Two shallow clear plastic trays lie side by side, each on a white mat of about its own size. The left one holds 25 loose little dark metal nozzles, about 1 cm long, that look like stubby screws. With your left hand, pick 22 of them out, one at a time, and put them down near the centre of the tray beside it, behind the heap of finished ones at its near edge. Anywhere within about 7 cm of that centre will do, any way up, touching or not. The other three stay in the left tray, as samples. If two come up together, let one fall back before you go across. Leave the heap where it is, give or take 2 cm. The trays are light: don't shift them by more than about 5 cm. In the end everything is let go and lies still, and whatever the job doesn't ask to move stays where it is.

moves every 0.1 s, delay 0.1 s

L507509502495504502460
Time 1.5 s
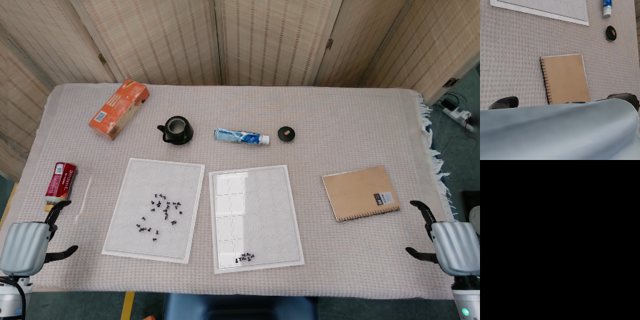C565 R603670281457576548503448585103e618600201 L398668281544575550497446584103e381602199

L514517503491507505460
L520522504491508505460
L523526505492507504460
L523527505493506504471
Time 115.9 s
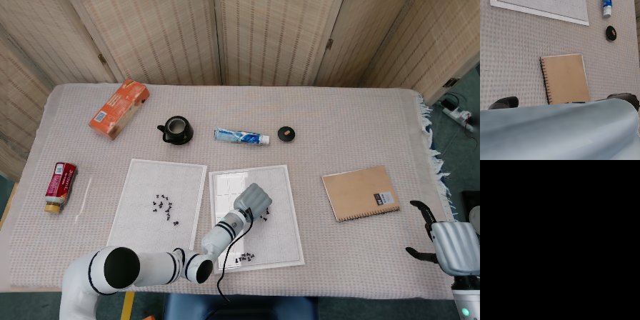C565 R603670281457576548503448585103e618600201 L512716303515598491568497574007e449618254

L499502498
L499502499
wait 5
L500494500500498499521
L500487500500494499521
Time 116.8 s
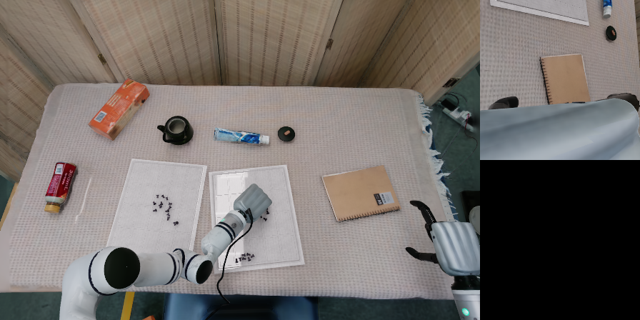C565 R603670281457576548503448585103e618600201 L511716302515598490567497574008e449617254

L490474503500492498510
L481465505500492497500
L463463511500491498500
L453465512500491498500
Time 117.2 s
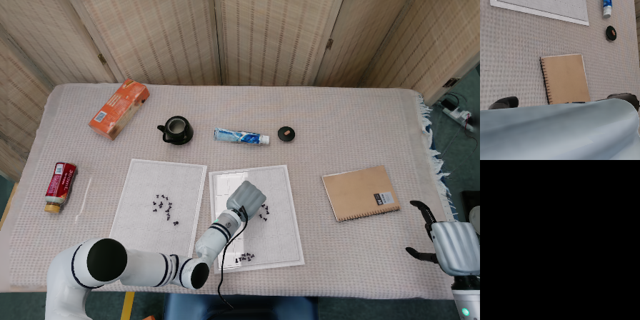C565 R603670281457576548503448585103e618600201 L506707302519598491559496580016e444610256

L448466512500491498500
L448466511500491498500
L454479510501492499500
L459492509501493499500
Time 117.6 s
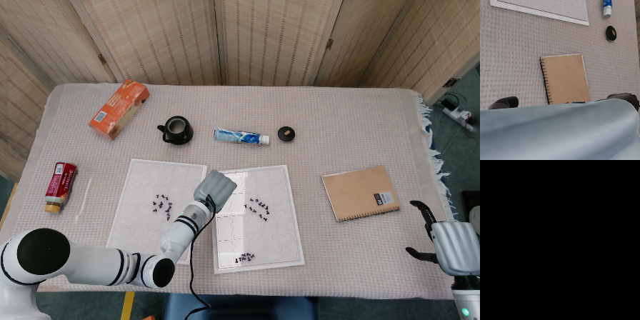C565 R603670281457576548503448585103e618600201 L486694306523597493549495587016e430598256

L469499504500495499500
L468501506500494500500
L466503506500494499500
L468503506500494499500
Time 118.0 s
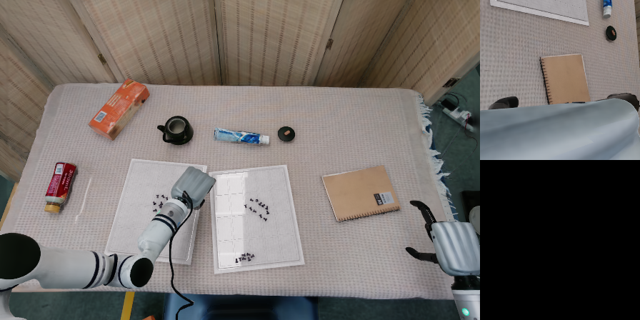C565 R603670281457576548503448585103e618600201 L472694308525597495541494591017e421597254

L468505506500494499500
L467508506500494499500
L468509506500495500500
L470511506500495500500
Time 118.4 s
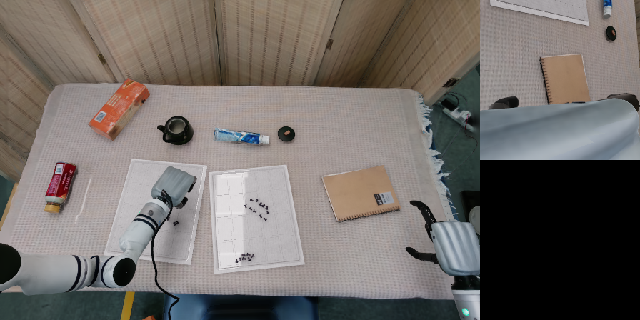C565 R603670281457576548503448585103e618600201 L460697310527596496533494594017e415599251

L469514506500494499500
L472515504499494499500
L477519502499495499500
L480520503500495499500
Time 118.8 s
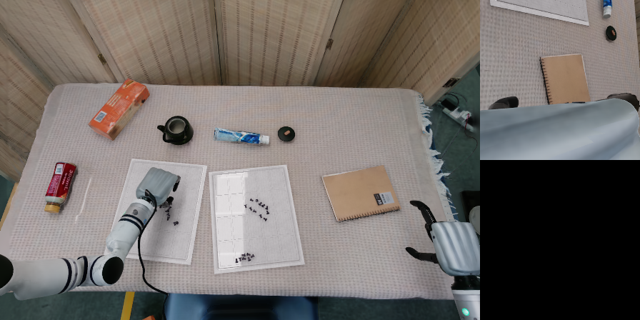C565 R603670281457576548503448585103e618600201 L448702312529596498526494597017e410603248

L482520501499496500500
L489514501500497500500
L494512501500497499500
L497513500500496499500
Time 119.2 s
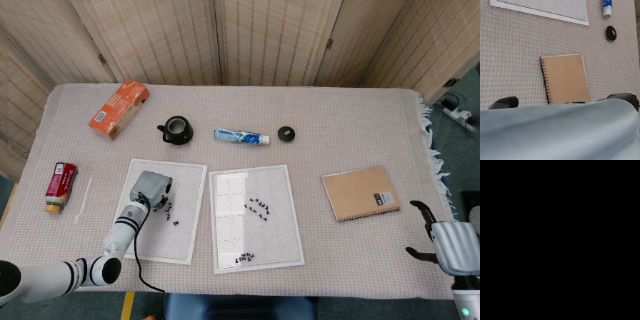C565 R603670281457576548503448585103e618600201 L442709313530595500520494598017e409610246

L497511500500496499500
L499509500500497499500
L498507502500497500500
L500504501
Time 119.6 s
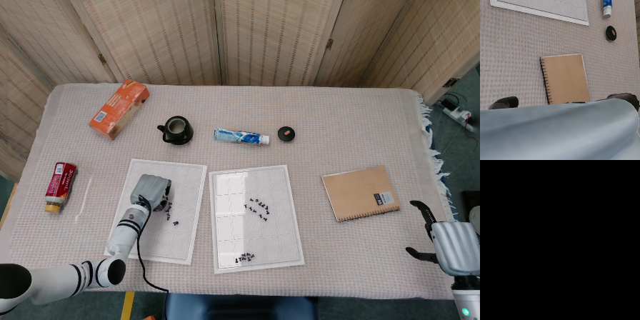C565 R603670281457576548503448585103e618600201 L440714312531595501515495599017e410614245

L501503501
L501505502
L500506501
L501505500
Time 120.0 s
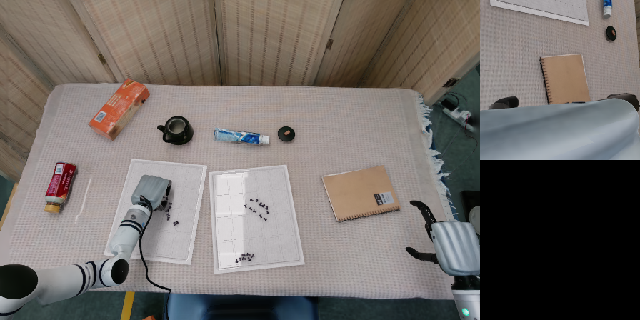C565 R603670281457576548503448585103e618600201 L440716313531595501514494599017e411616245

L500502500
hold
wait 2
L500501500500500500495
L500502500500500500495
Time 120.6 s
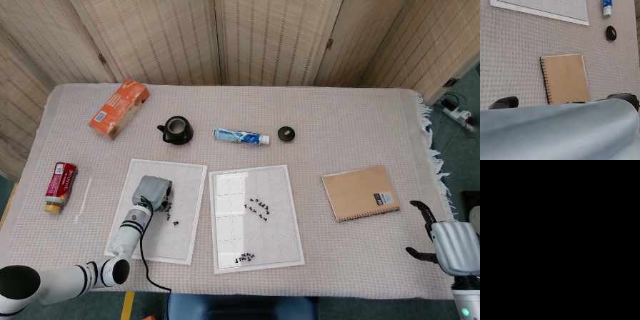C565 R603670281457576548503448585103e618600201 L440717313531595501514494599017e412617244

L500502500500500499495
L500502500500500500495
L500501499500500500495
L501501499500500500495
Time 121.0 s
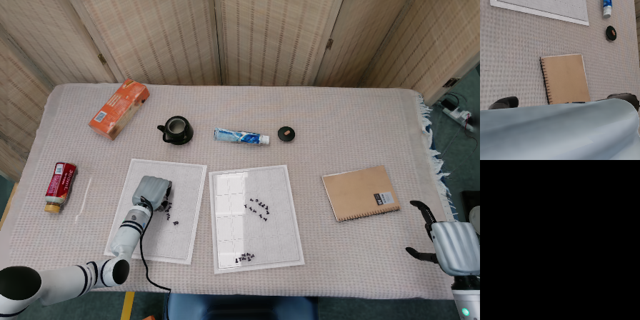C565 R603670281457576548503448585103e618600201 L440717313531595501514494599013e411617244

L500494500500506500495
L500486500500511500495
L514476498500512502495
L533471494500512502495
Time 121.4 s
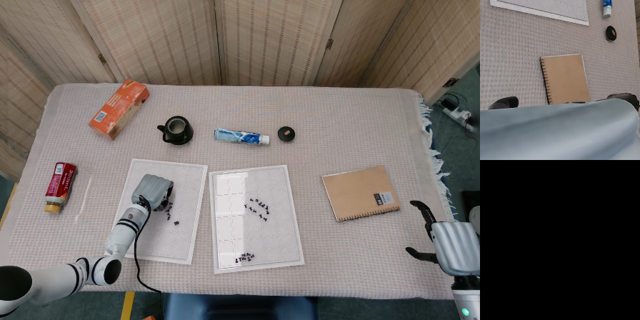C565 R603670281457576548503448585103e618600201 L442714312532595498524495597011e410614245

L547468493500513499509
L544467494500513499500
L525480498500508500500
L508492501
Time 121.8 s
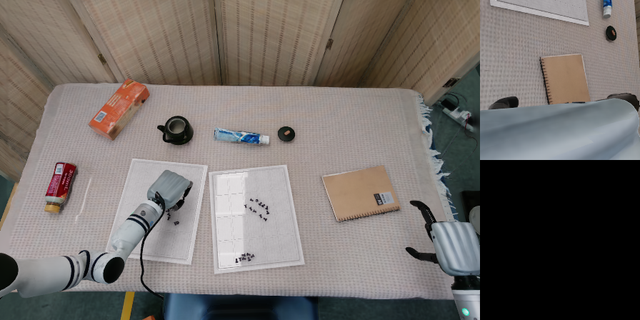C565 R603670281457576548503448585103e618600201 L458703309531595491540495591011e411604248

hold
hold
hold
L520486500502503502500
L541473498502507503500
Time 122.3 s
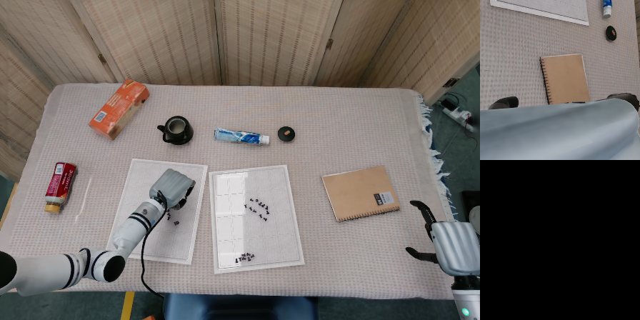C565 R603670281457576548503448585103e618600201 L460701309529595491542496591011e413602249

L549480498502508501500
L540495500502506501500
L538504497500506502500
L527502498500504501500
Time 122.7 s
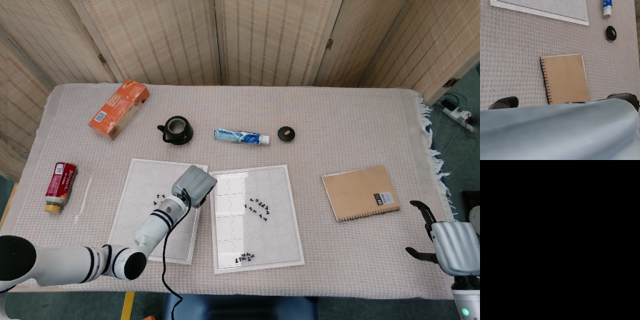C565 R603670281457576548503448585103e618600201 L476696309525596491550495586011e421598254

L526507498501504501500
L528514499501505502500
L536517496501506501500
L524511497500504501500
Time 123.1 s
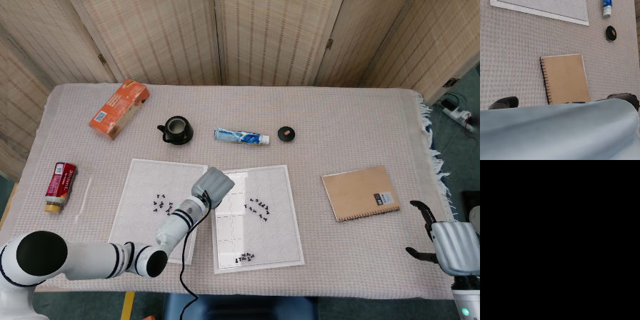C565 R603670281457576548503448585103e618600201 L488700309522597491556496583011e430602256

L520516497500504501500
L517520501501504501500
L518522496500504501500
L514517497500503501500
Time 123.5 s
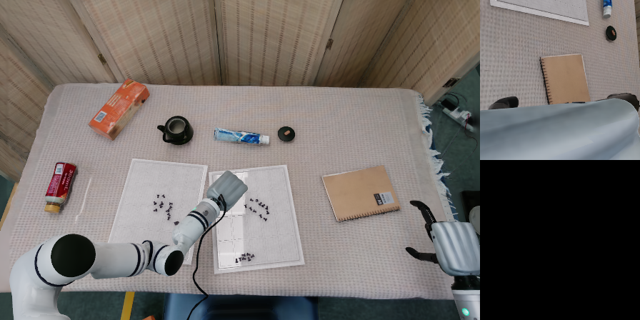C565 R603670281457576548503448585103e618600201 L496706308519598490561496579011e436608256

L512514498501503501500
L507508498
L505508498500502501500
L503509500500503501500
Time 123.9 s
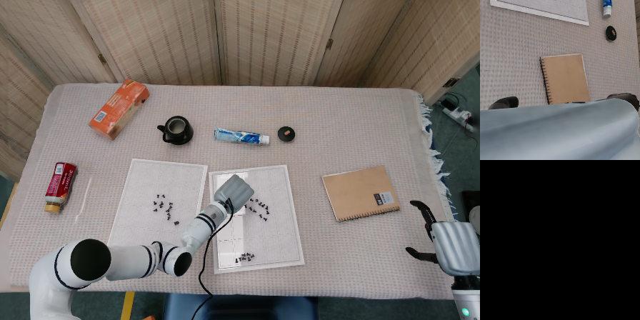C565 R603670281457576548503448585103e618600201 L499711308518598490564496577011e439613255

L503509499500503501500
L501509499500502501500
L501508498500502501500
L501509498500503501500
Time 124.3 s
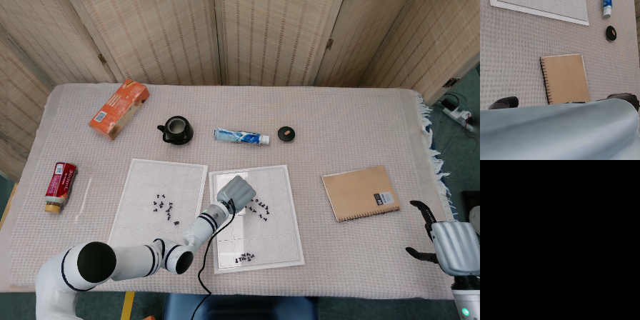C565 R603670281457576548503448585103e618600201 L500714308516598490566497575011e440615255

L501508499
L500505499
L500502499
hold
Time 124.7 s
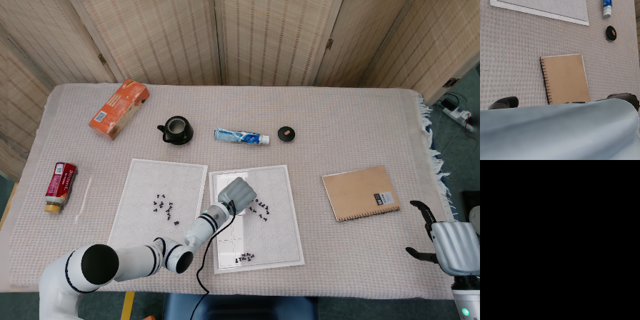C565 R603670281457576548503448585103e618600201 L501716308515598490568497573011e441617254

hold
L500494499500500501517
L500488499500500501517
L490475502501500500507
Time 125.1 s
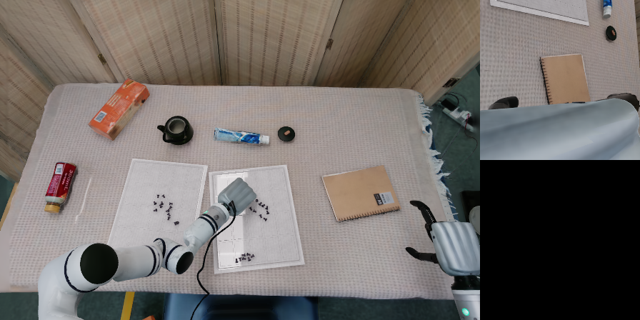C565 R603670281457576548503448585103e618600201 L500715307514598489568498573014e440615255

L478467503
L461464506
L451466505
L446467505501499502500
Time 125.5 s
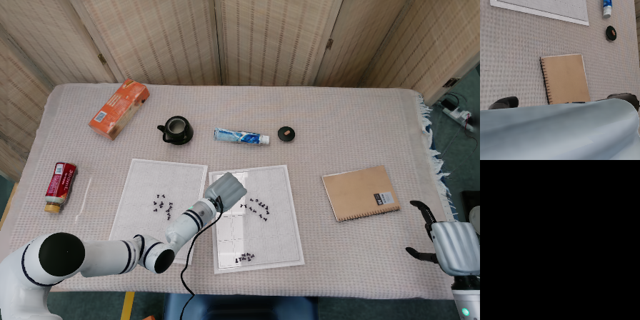C565 R603670281457576548503448585103e618600201 L490703307514598490569497573016e431603256

L446468504
L453481504
L457494504
L461500502
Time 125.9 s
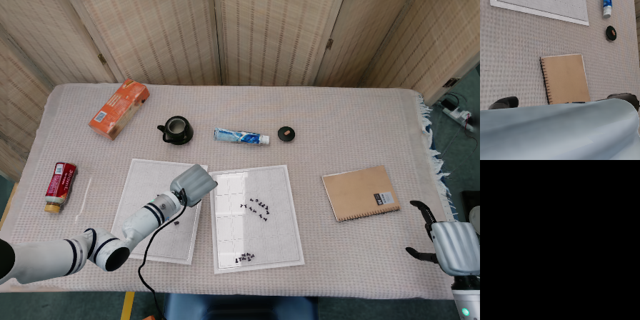C565 R603670281457576548503448585103e618600201 L471693308513599490569498573016e416593252

L473500503
L473503503
L470506501500500501500
L460508503
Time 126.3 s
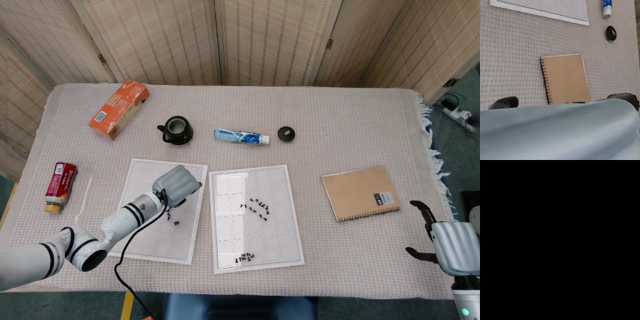C565 R603670281457576548503448585103e618600201 L460694308513599490569498573016e410593248

L475504503
L476507503
L472511502
L464517501
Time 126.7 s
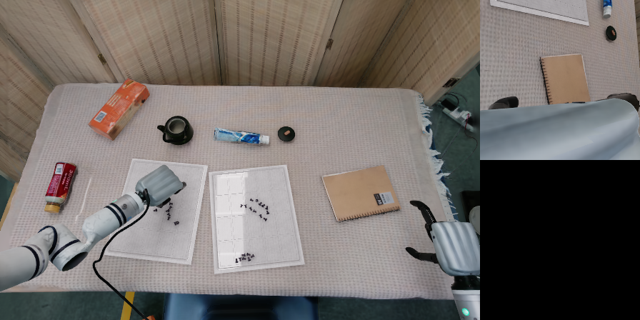C565 R603670281457576548503448585103e618600201 L448697309513599490568499573016e406595245

L479511500
L483515500501501502500
L483520500
L480523499
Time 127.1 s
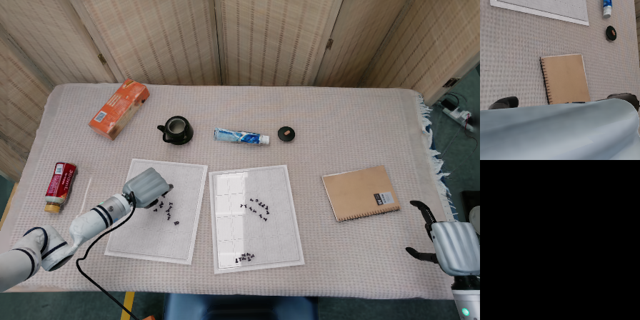C565 R603670281457576548503448585103e618600201 L438703309511599491568499573016e405601244

L485518500
L492510500
L496510499
L499511500
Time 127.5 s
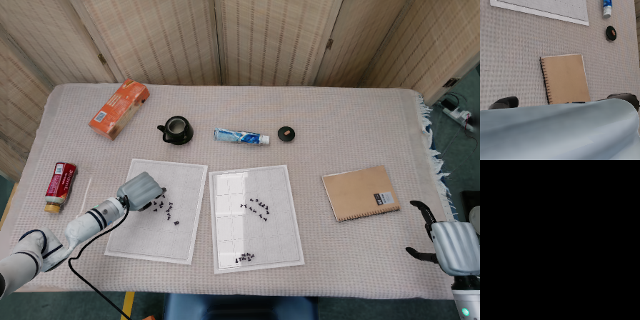C565 R603670281457576548503448585103e618600201 L432709309510599491568500573016e405608243

L499513498
L499510499
L499508499
L500505499
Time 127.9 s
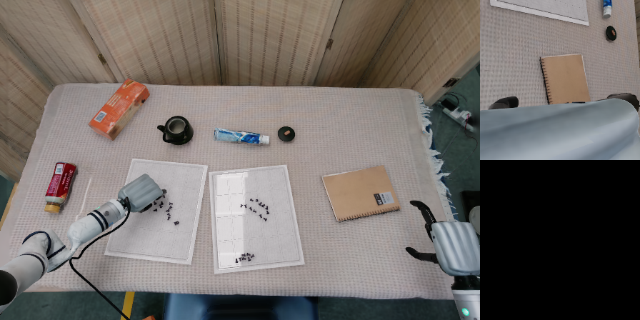C565 R603670281457576548503448585103e618600201 L431713309510599491568500573016e406613242

L501506499
L501507499
L501508499
L501505499
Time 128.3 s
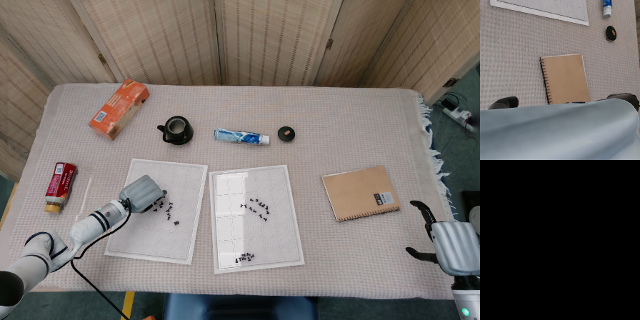C565 R603670281457576548503448585103e618600201 L431716309510599491568500573016e407615242

L501502499
hold
hold
L500502499500500500495
L500503499500500500495
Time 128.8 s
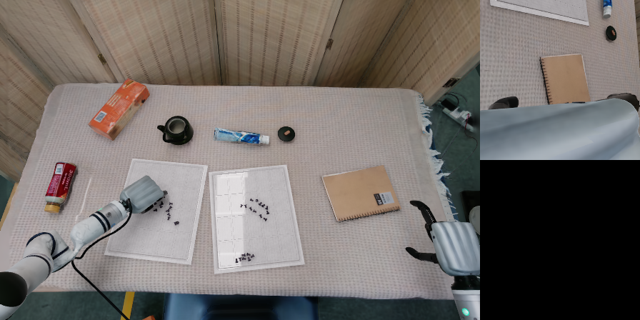C565 R603670281457576548503448585103e618600201 L431717309510599491568500573016e407617242

L501503499500500500495
L501503499500500500495
L501503499499500500495
L500502499499500500495
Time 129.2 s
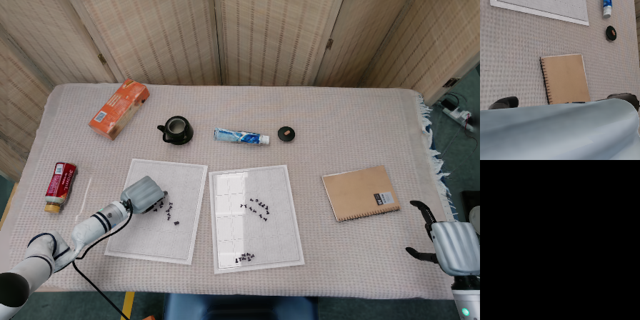C565 R603670281457576548503448585103e618600201 L431717309511599491568499573012e408617242

L499493500500503500495
L500485500501507500500
L518475500502508500500
L536470498502508500500
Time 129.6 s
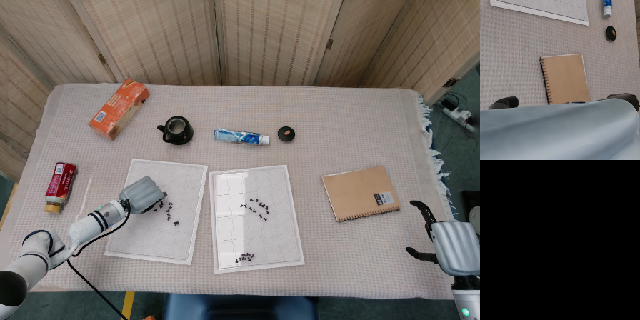C565 R603670281457576548503448585103e618600201 L432714308510599490573500569006e407614242

L548467496500508498509
L545467496500507498500
L526480499501504499500
L507493501
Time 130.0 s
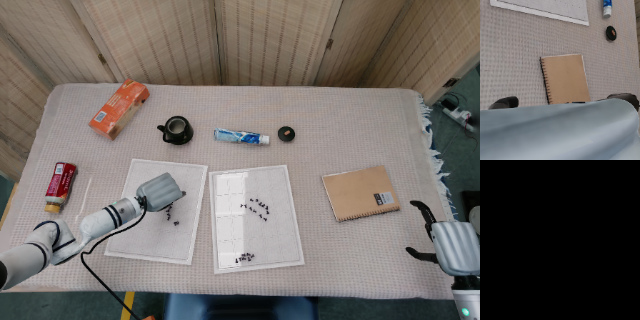C565 R603670281457576548503448585103e618600201 L449702307510599490580498560006e408602247

L498500501
hold
hold
L520486497500499500500
L541473494500497500500
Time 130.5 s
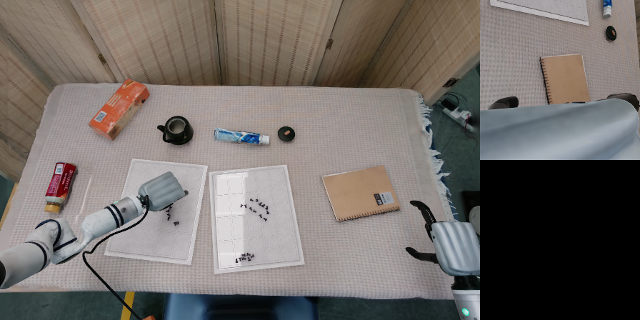C565 R603670281457576548503448585103e618600201 L451701306509599491580498560006e409600247

L549478493499497497500
L540492492498497498500
L532500492498498499500
L537502491498498498500
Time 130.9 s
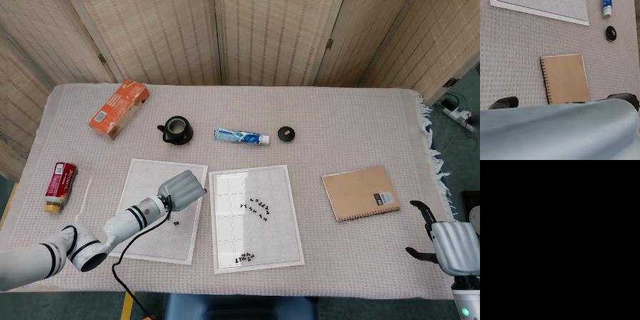C565 R603670281457576548503448585103e618600201 L467695305510599492577498564006e411595249

L537505492498498498500
L537505490498498497500
L535506492
L537509492499498499500
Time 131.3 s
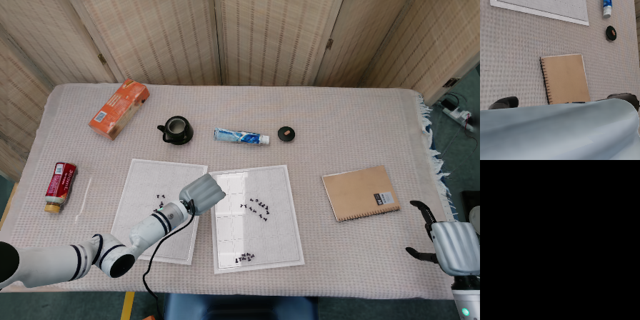C565 R603670281457576548503448585103e618600201 L480697303511599491575497566006e417598252

L535509492
L535512492498498498500
L534515494499498498500
L531514493500498499500
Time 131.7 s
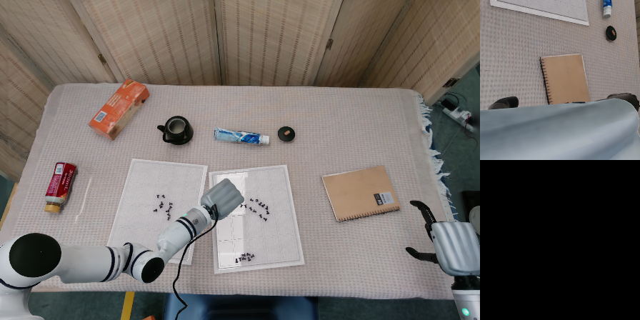C565 R603670281457576548503448585103e618600201 L493701301512599490573498569006e427603255

L526517494
L523518496499499499500
L518517496
L515513496500499499500
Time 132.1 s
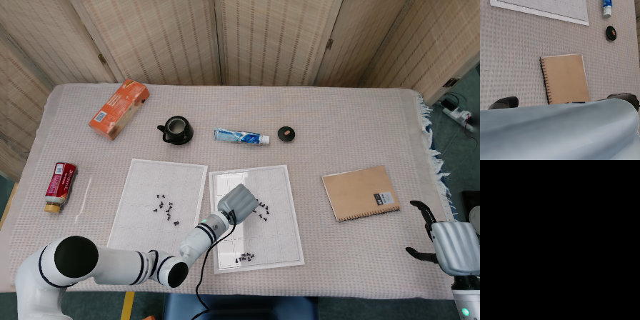C565 R603670281457576548503448585103e618600201 L502708299513599490571497570006e436610256

L511510497
L508509498500499500500
L505508499
L505508498500499499500
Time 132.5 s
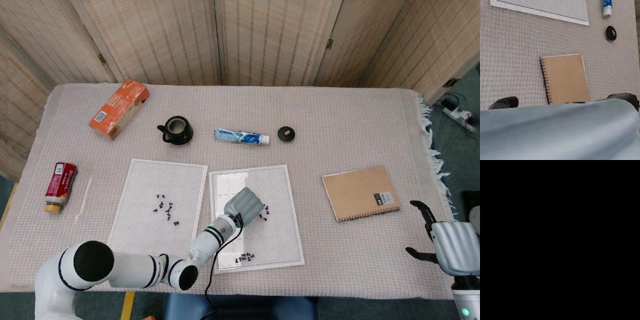C565 R603670281457576548503448585103e618600201 L505712298514599490570497571006e440615255

L504507499
L503508499499499500500
L503507499
L504506498500499499500
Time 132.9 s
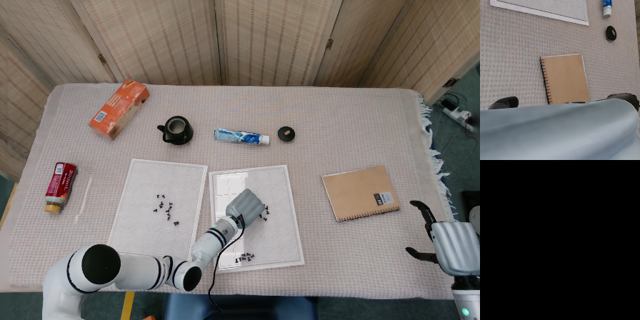C565 R603670281457576548503448585103e618600201 L506715298514599490569497572006e442618254

L503503499
L501502499
hold
hold
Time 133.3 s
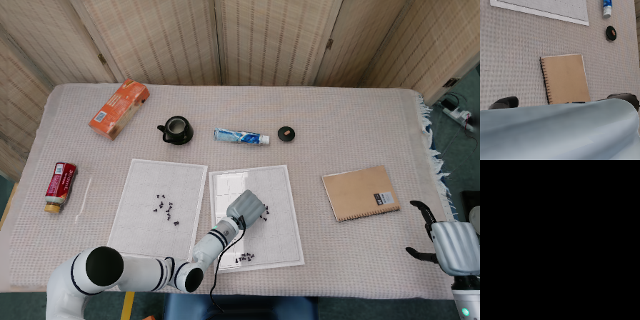C565 R603670281457576548503448585103e618600201 L507716298515598491568497573006e442619253

hold
hold
L501493500499499499522
L501487500499497499522
L490474505500496499510
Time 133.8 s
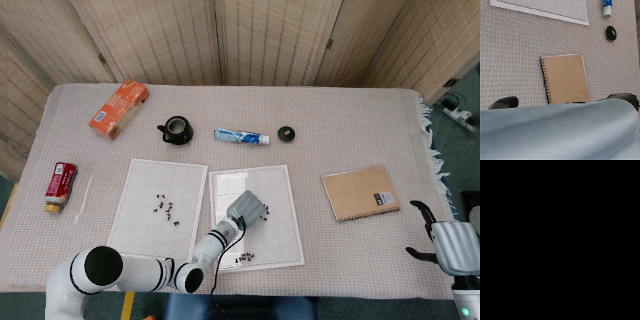C565 R603670281457576548503448585103e618600201 L507715297516598489567497574013e441617254

L479467506499497498500
L463464513500496498500
L452466515500496499500
L448467515500496499500
